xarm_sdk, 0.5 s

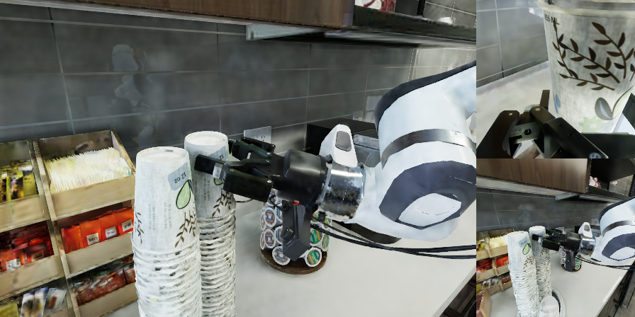R 532 357 410, 63 74 25, -75 66 -8, 75. Camera 179 529 528, 80 -52 -31, -55 -84 -1
arm.set_servo_cartesian([531.5, 357.1, 410.4, -18.6, 74.7, 30.6])
arm.set_gripper_position(719)

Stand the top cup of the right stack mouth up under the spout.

arm.set_servo_cartesian([531.8, 357.2, 396.2, -18.9, 74.7, 30.3])
arm.set_gripper_position(655)
